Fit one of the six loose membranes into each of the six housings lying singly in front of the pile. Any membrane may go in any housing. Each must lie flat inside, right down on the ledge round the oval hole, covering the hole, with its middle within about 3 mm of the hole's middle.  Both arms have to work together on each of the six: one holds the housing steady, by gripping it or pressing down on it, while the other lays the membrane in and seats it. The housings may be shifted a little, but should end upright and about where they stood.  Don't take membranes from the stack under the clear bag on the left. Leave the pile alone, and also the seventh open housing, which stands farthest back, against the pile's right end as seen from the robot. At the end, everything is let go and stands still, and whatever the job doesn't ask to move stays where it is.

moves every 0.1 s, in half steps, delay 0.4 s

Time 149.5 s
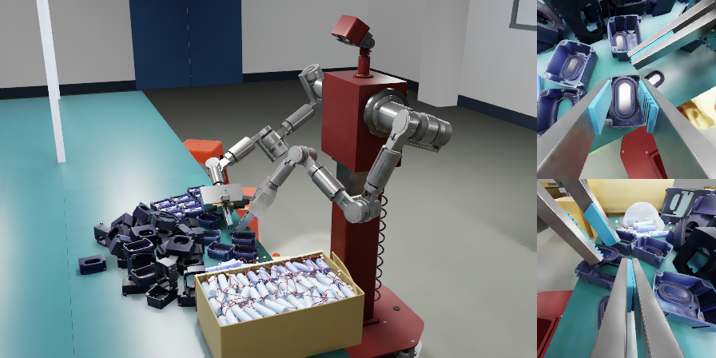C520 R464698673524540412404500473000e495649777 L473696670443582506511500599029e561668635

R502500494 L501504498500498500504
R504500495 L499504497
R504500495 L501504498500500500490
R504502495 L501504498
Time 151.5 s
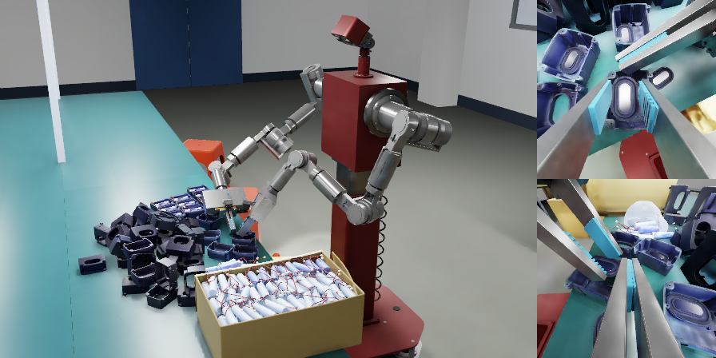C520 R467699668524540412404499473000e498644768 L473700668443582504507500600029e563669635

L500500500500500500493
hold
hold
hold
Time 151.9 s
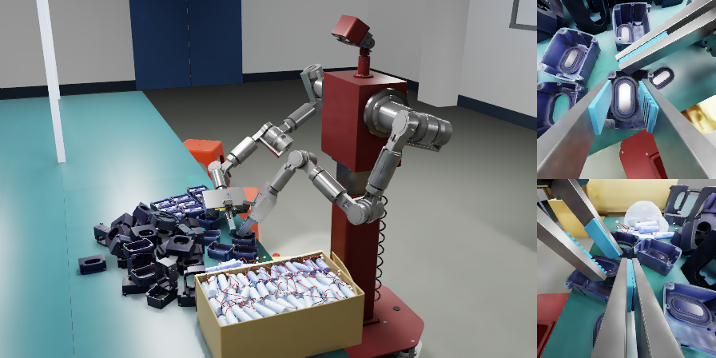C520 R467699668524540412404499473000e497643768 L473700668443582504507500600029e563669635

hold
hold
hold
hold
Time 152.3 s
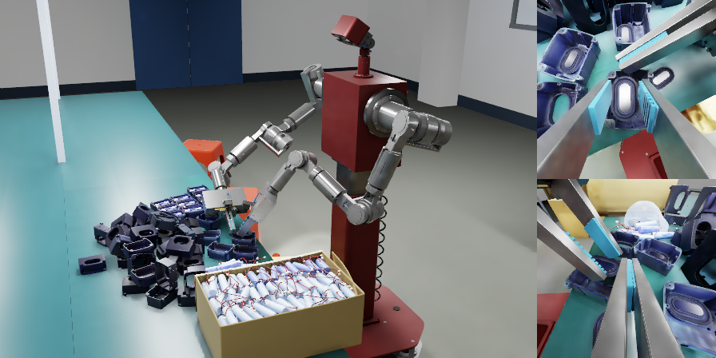C520 R467699668524540412404499473000e497643767 L473700668443582504507500600029e563669635

hold
hold
R497502503 L500502506
R493504508 L502502511
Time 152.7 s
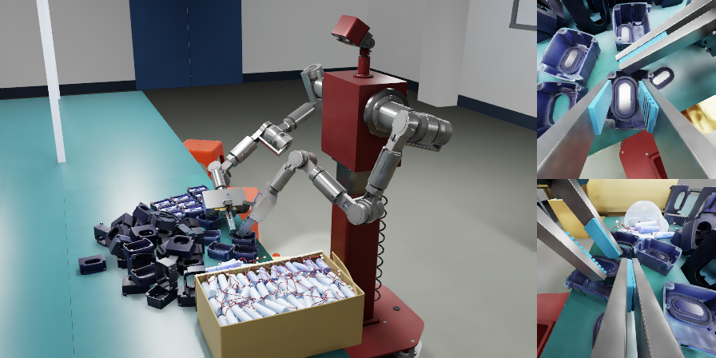C520 R467699668525540412404499473000e497642767 L473700668443582504507500600029e563669635

R496504505 L501504504
R500504500 L499508497
R500506500 L499510496
R500504500e485498512 L501508498
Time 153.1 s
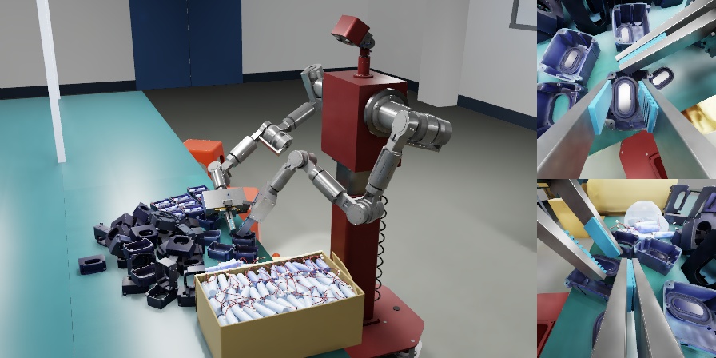C520 R467700668525540412404499473000e496642767 L473700669443582504507501600029e563669635

R500504500e485498514 L500506500
R499504502e485498514 L500506500
R500504500e483496513 L500508500
R500504500e483496513 L500508500
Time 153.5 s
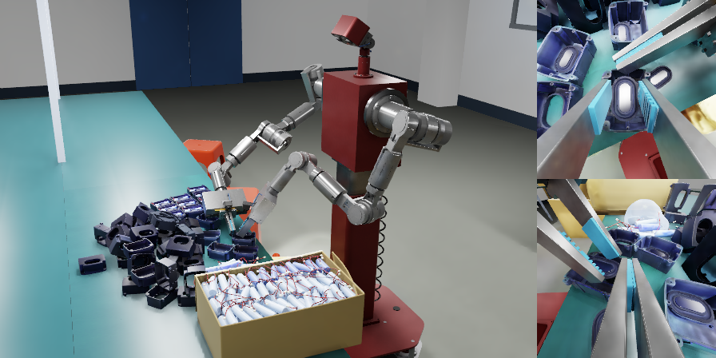C520 R467701668525540412404499473000e496642768 L473701669443582504508500600029e564670635

R500504500e483496513 L500506500
Re483496513 L500504500
Re485496512 L500504500
R499502502e485494512 L500506500
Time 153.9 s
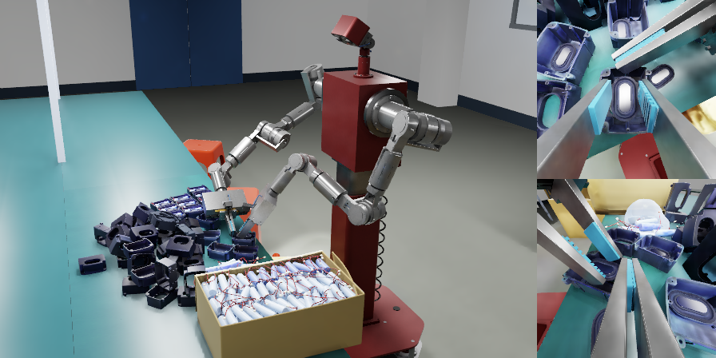C520 R467701668525540412404499473000e494642769 L473703669443582504508500600029e564670635

Re486494510 L500506500
Re485494512 L500504500
Re485494512 L500504500
R500502500e485492512 L500506500
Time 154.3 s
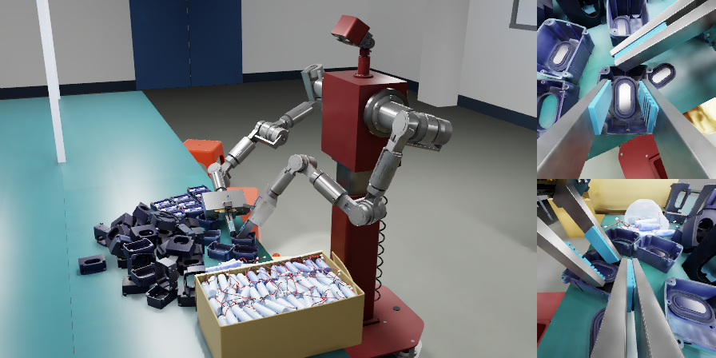C520 R466701668524540412404499473000e493642770 L473704669443582504508500600029e565670635

Re486492510 L500506500
Re486492510 L500504500
Re487492508
Re487492506 L500504500
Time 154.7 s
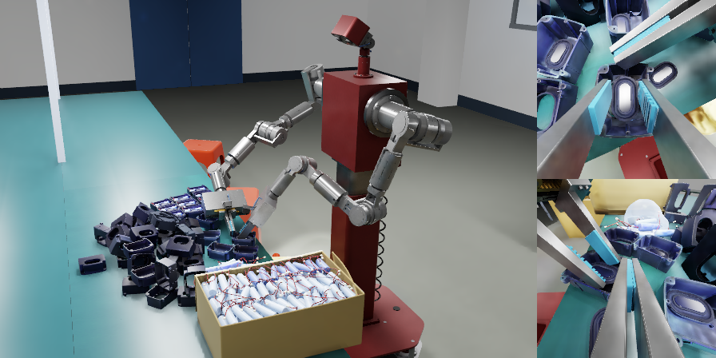C520 R466701668525540412404499473000e493642771 L473705669443582504508500600029e565670635

Re489492507 L500506500
Re489492507 L500502500
Re489492507 L500500500
Re489492507
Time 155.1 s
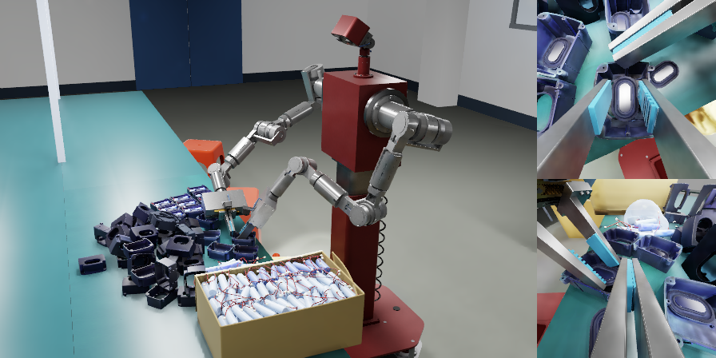C520 R466701668524540412404499473000e492642771 L473706669443582504508500600030e565671635

Re490492505
Re490492505
R503498499 L501500496500498500514
R503496497 L500500494500498500505
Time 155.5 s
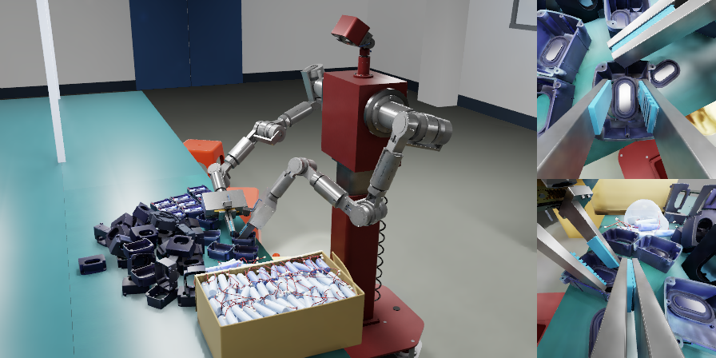C520 R466701668524540412404499473000e492642771 L473706669443582504508500600030e566671635

R503498497 L499500496
hold
Re492490499 L500502500
Re489486500 L500502500500500500484
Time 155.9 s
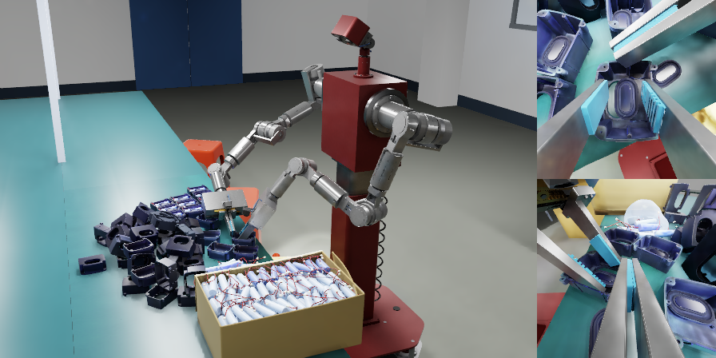C520 R466701668524540412404499473000e492642771 L473706669443582504507500600037e566671635

Re486486504 L501500498500500500484
Re483486505 L501500498500500500494
Re484486503 L500502500
Re484484503 L500500500
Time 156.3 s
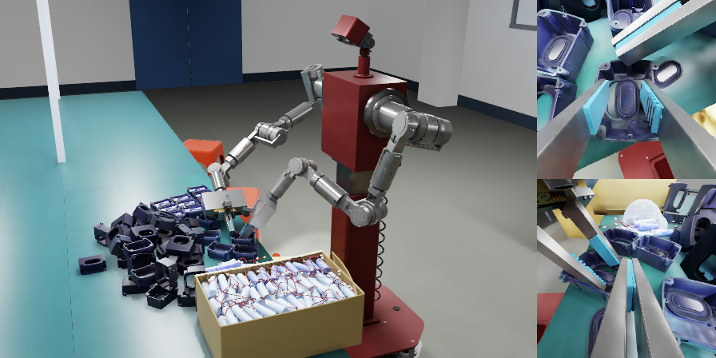C520 R466701668524540412404499474000e493644771 L473706669443582504507500600030e566671635

R500500500e483484505 L500496500
R499502502e481484506 L499496502
Re481484506 L499496502
Re482482504 L499496502
